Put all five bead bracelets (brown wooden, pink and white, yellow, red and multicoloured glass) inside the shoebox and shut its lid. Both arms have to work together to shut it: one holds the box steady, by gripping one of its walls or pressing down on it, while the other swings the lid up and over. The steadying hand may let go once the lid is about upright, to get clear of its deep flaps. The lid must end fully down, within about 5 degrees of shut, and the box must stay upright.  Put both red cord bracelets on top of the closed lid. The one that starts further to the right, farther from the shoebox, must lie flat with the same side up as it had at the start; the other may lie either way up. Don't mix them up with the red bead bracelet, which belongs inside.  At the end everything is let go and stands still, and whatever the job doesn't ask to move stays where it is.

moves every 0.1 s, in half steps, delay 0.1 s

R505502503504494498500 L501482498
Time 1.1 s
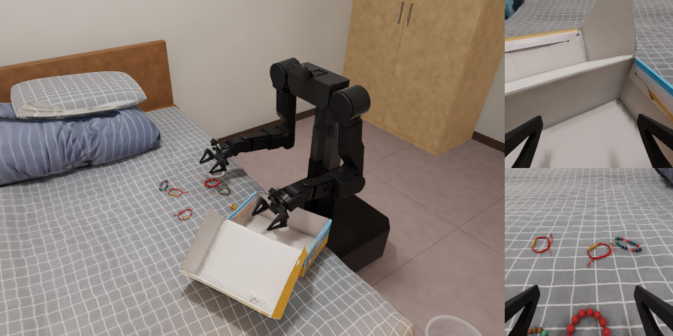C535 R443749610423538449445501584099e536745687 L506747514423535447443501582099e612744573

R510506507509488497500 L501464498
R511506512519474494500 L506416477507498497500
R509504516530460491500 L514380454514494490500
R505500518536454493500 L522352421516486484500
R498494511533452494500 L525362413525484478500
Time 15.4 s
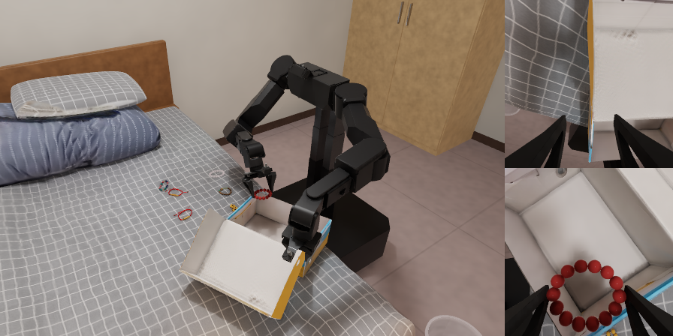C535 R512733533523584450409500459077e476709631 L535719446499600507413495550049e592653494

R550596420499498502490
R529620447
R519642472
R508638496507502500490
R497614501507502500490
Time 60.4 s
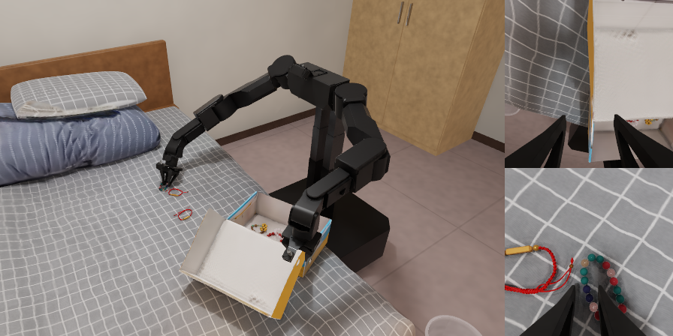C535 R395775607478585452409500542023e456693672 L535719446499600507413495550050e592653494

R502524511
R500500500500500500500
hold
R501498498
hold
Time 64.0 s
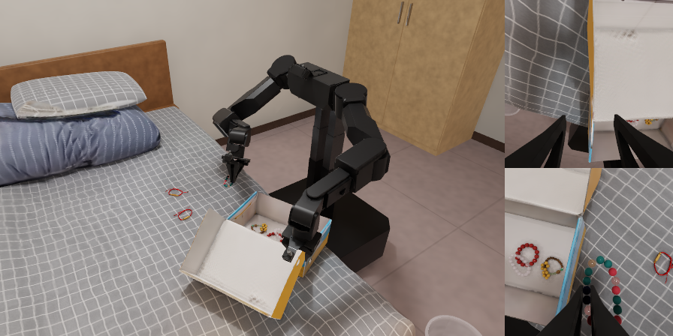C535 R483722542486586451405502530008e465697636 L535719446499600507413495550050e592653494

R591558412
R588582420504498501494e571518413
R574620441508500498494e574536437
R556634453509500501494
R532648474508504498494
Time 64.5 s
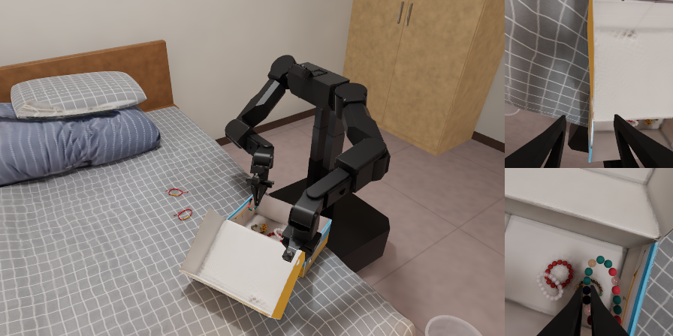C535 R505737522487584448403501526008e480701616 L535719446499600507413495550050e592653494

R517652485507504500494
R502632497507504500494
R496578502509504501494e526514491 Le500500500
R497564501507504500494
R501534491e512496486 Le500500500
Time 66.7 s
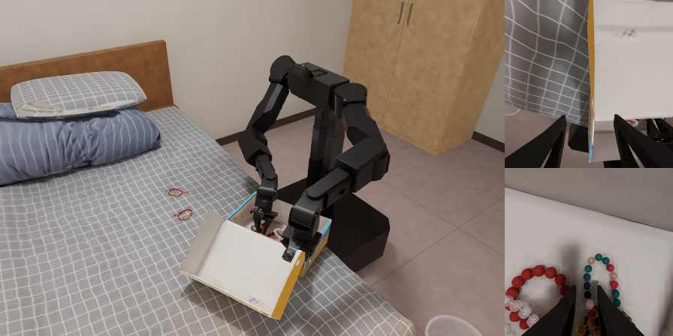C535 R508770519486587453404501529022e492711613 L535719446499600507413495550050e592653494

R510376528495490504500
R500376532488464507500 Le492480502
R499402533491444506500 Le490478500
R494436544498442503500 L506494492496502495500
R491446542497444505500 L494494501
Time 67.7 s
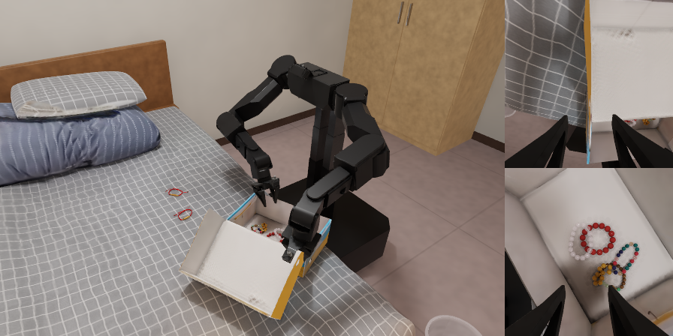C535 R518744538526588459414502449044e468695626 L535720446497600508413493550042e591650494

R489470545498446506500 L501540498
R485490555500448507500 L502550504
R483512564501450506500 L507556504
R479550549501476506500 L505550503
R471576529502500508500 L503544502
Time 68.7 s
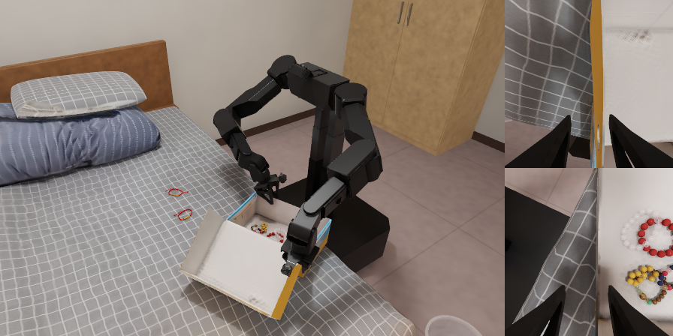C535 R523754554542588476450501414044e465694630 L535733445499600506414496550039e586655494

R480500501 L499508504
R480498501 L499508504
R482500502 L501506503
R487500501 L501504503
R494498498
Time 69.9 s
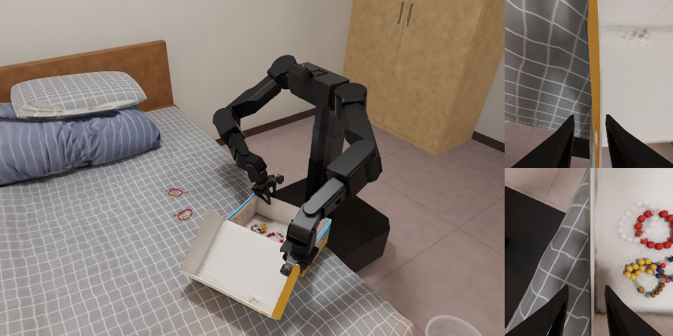C535 R520755555541588476448501415036e465693631 L535734446499600507414496551030e587655494

R502494494499500502492 L501486506493502507492
R503494495500498500492 L509466516481502514492
R505494496500498500492 L519446518473500518492
R503496495499500502492 L520430538467506524492
R504498498500500500492 L517430550460508526493
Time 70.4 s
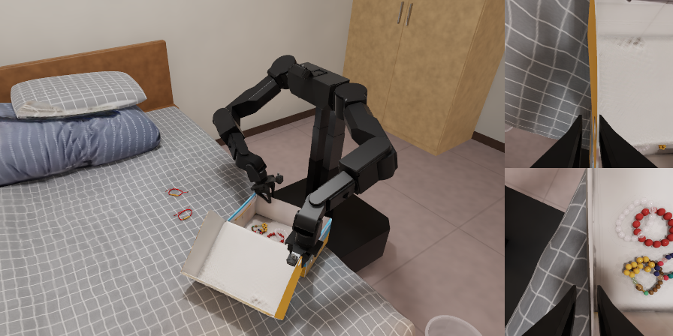C535 R519755554540588476448500415020e465693631 L538730447491599490413497549014e599652494

R507496500498498499493 L520438570462510527495
R506498499498498499494 L523444573462510527495
R506498499500498500495 L525456577462510525495
R504498498500498500495 L529468582463508523500
R504498498498498499495 L530482588463508523500
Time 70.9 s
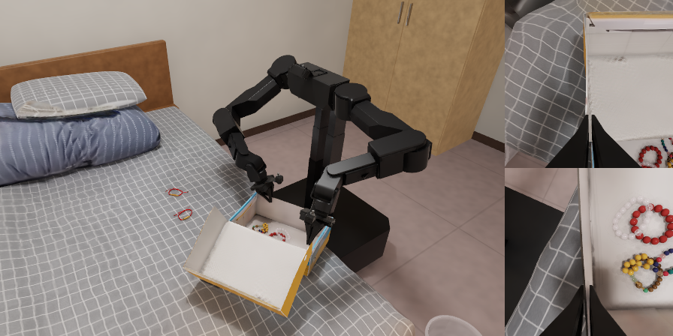C535 R519755554540588476448500415005e465693631 L545717458470583453414498551003e625648499

L530488591464510524500
L531500593465510522506
L534512596467508521500
R498500499500502500506 L534526596468508519500
L534540593469508517500
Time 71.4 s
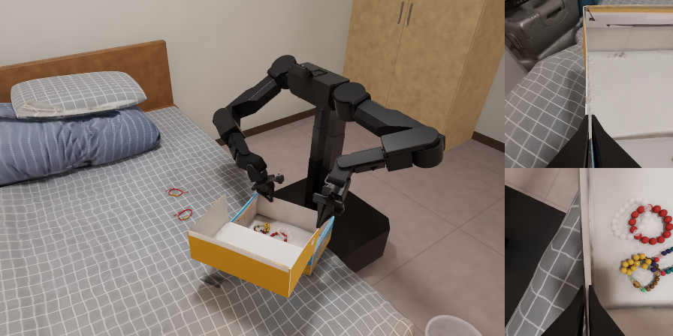C535 R520754554541588476449500414004e465693630 L553713472454548425414499552003e635650503

L534554586470506516500
L528564580470506516500
L523570566477506513500
L517572553480504511500e468584493
L509554533487502508500e486572500
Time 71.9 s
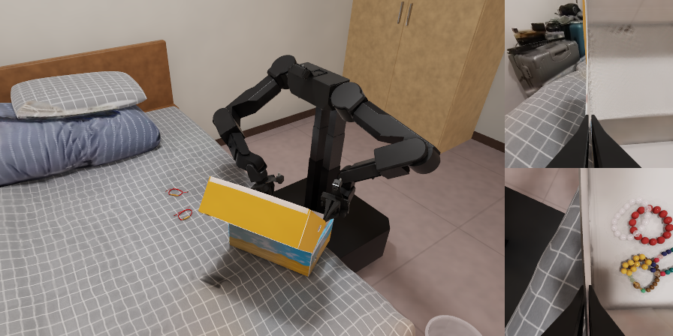C535 R520754554540588476448500414004e465693630 L562722488447511416416502554003e629659501

L504540519494502505500
R499502502502500501532 L495512504495500504500
R501502503500500500532 L493502500
R501500503500498500522 L494498501
R501500503500498500505
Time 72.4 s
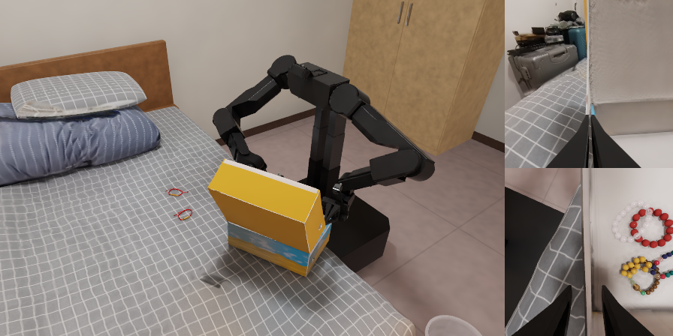C535 R520754554540588475448500415032e465693630 L563729492446506416416502554002e627668500

hold
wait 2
R500476500
R500452500
R498412496485520494500
R493388496468538490500 Le518512510
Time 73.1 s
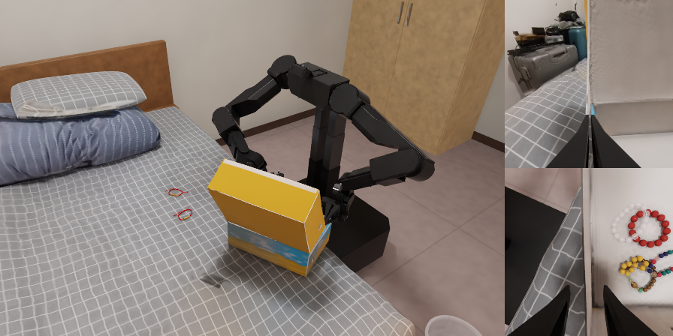C535 R519749552539588473445499417034e464693632 L563728492446506416416502554002e627668501

R498398513458544484495 Le520514509
R512422515456546482495e511580602
R525438520457546478492e533600587
R523436516455548477492
R512434511456548480492
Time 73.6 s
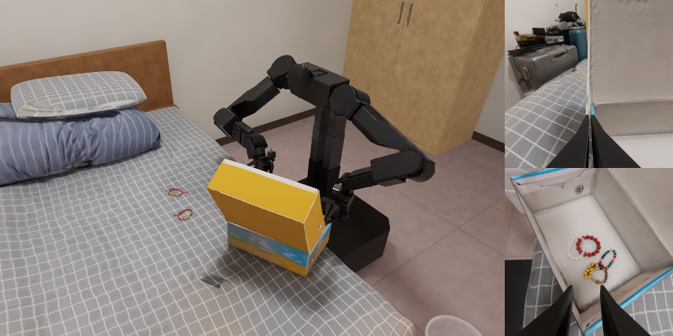C535 R514727549523566428412482456026e464704650 L562728492446505416416502554002e629670502

R510436507456548482492 Le519510511
R511438502457548481492 Le521514512
R521432495454546479493 L504502501
R521424487456546480495
R514428483459544479495
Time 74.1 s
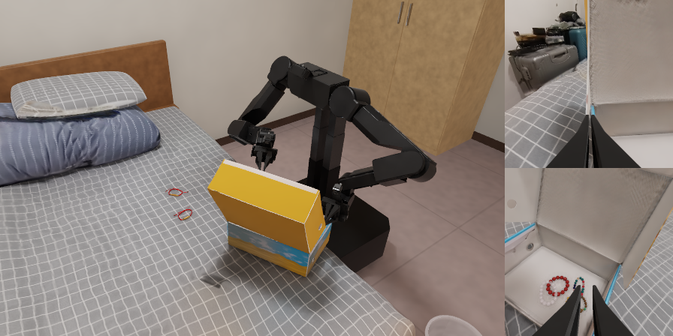C535 R508710548485530406402486511011e479723655 L563728492446505416416502554002e631671503

R511440481470530484495e588550453
R508462484482518488495e565532462
R498490492494512491500 Le513512509
R502508494501504496500 Le512510508
R504514498 L503504502
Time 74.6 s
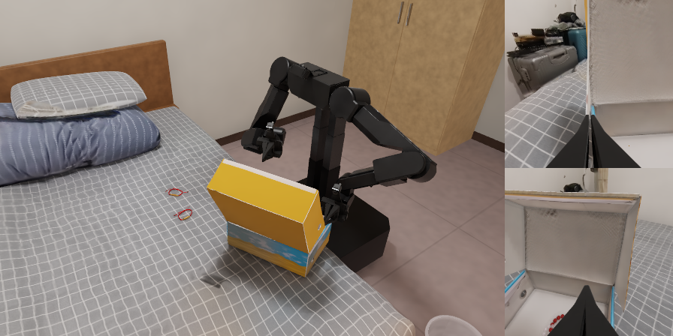C535 R509697545467512406406499533000e493731646 L562728491446505416416503554002e632672503

R503514499502500497506
R503514499
R503514499
R503510499
R503504499
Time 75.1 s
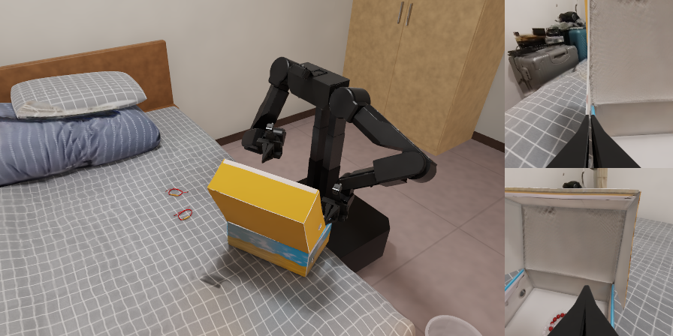C535 R509699545467514407406499533000e494732646 L562728492446505416416502554002e633672504

hold
hold
R507516504506492502540
R511532512514482505540
R509552523527468511535
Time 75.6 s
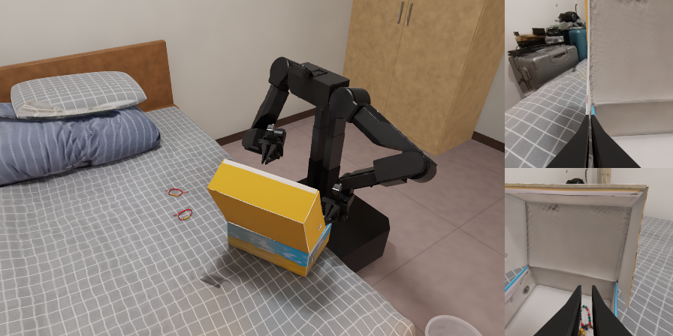C535 R511701545471517406404499529021e493731647 L562728492446505416416502554002e633673504

R505562532535456516515
R500542529534450521500
R500532524531450521500
R498534518533450522500 Le512506508
R494548515539452521500 Le512508508
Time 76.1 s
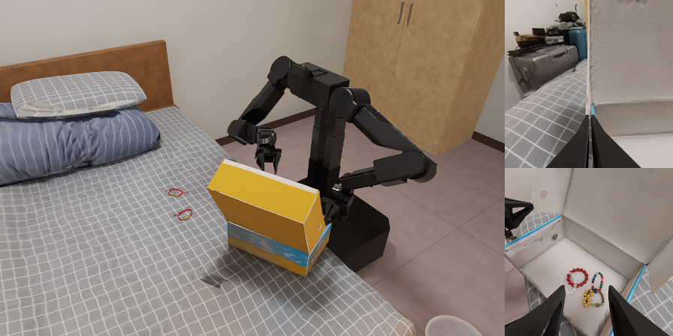C535 R518716550510544411402487483045e476720655 L562728491446505416416503554002e633673504

R480554508540454523500e437422482
R480558508540454520500e450424471
R477560506540456520500
R479562503540454523500
R485566494539454521500
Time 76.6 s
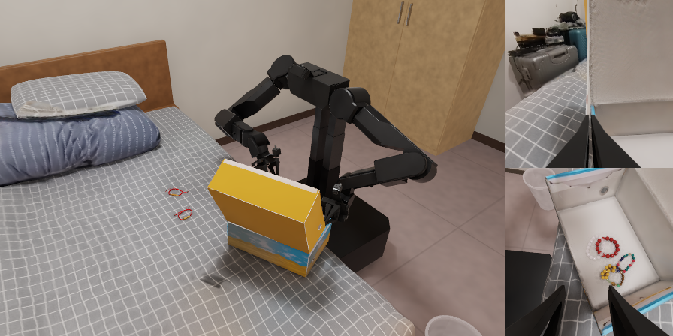C535 R520730554538574444425489435045e464703648 L563729492446505416416502554002e634674505

R493574493538452519500
R488590492527470514500
R481598489517490511500
R480580501510498507500
R494560505506500502500e517530500
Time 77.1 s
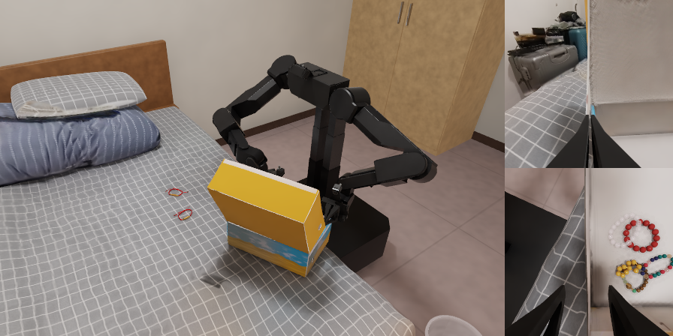C535 R520748553541587474448499415045e464694632 L562728492446505416416502554002e634674505

R499528504502500501495e509520504 Le508506506
R501508498500502500495 Le508506506
R498496496499500502492
R497496498499500502492
R497496498499500502492
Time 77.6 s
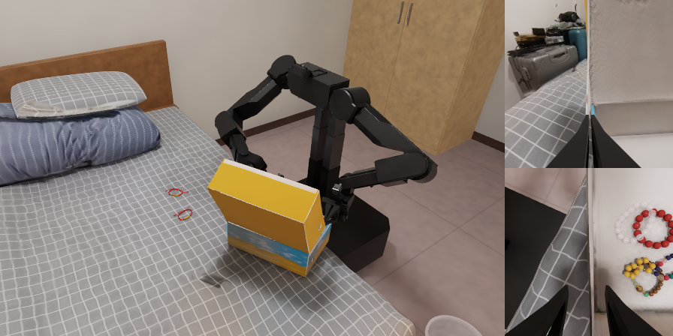C535 R520754554541588476448501415036e466698633 L562729492446505416416502554002e635674505

R497496498499500502492
R497496498499500502492
R497496498499500502492
R498498499500500500492
R500498500500498500492
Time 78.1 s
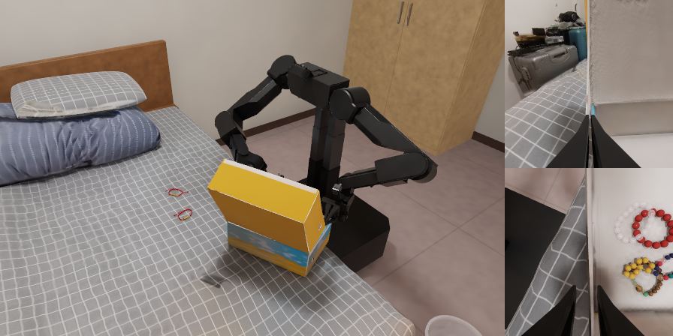C535 R520754554541588475448501415020e466698632 L562728492446505416416502554002e635674505

R498498499500500500492
R498498499500500500494
R498498499500500500495
R498498499500500500495
R500500500500500500495
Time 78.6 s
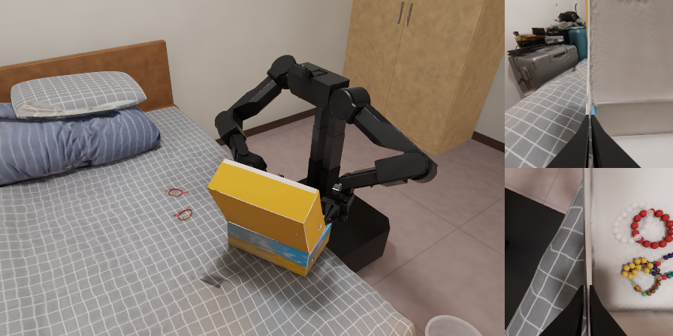C535 R520754554541588475448500415005e466698632 L562728492446505416416502554002e635674505

hold
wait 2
R498500499500500500506 L502504501504500498500
L502508504505500496500
L506520509513500492500
L509528516521500487500
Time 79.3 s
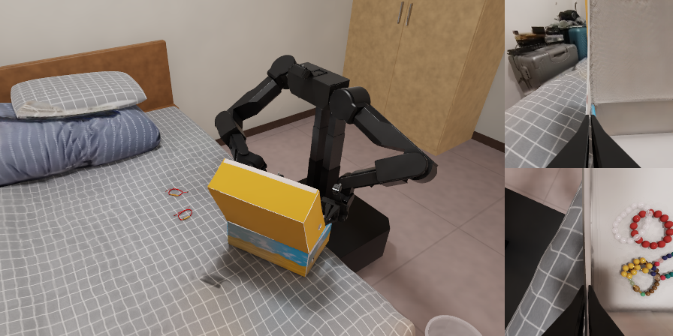C535 R520754554541588475448500415003e466698632 L562729492446507416416503554002e635674505

L510534517523500484500
L508534517523502484500
L507534514525500485500
L505530513523500487500
L503522509516502491500
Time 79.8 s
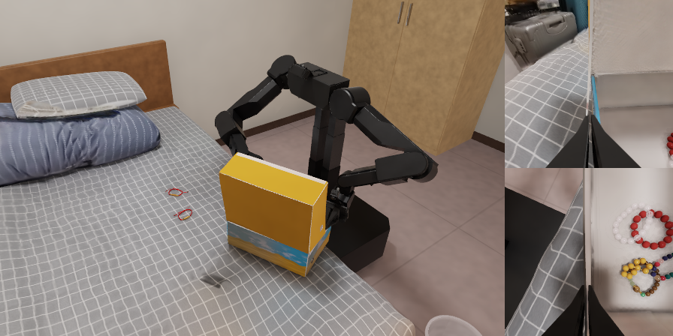C535 R520754554541588475448500415003e466698632 L564738495449530419416503554002e635673505

L503514507510502492500
L501508506505500496500
L501502506
L502500504
hold
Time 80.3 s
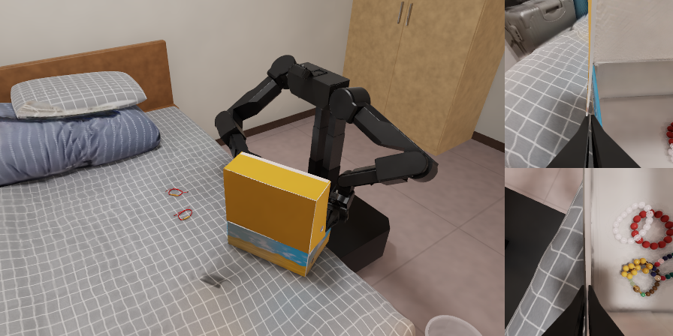C535 R520754554541588475448500414003e466698632 L565741495450537421416503554002e635673505

hold
hold
hold
hold
R500500500500500500533
R500500500500500500533 L499500504
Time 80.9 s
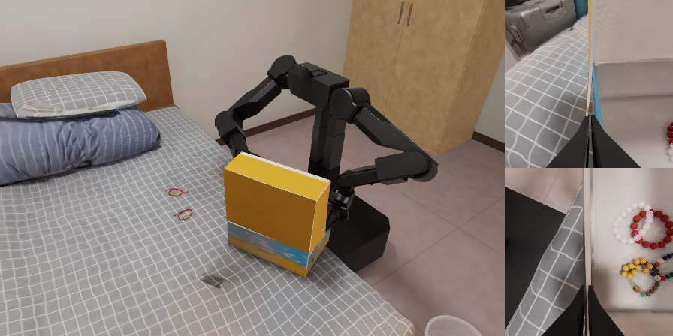C535 R520754554541588475448500415008e466698632 L565741496451537421416503554002e634673505

R503498502500498500522
R503498502
hold
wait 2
R502474501
R502450501
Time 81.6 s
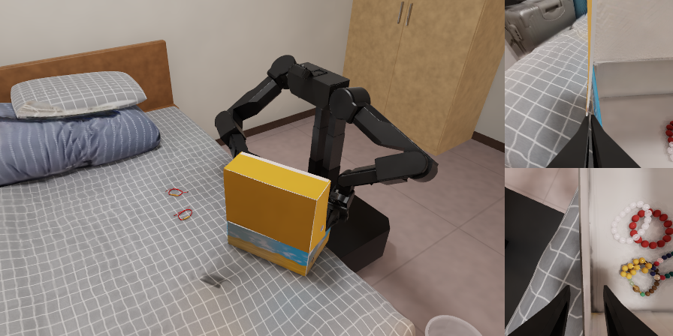C535 R520754554541588476448501415034e466698633 L565741496450537421416503554002e634673505

R498412496481518496500
R492388494465538491500
R490398515459546486495
R501426523458550484495
R516436523457548481492e539594592
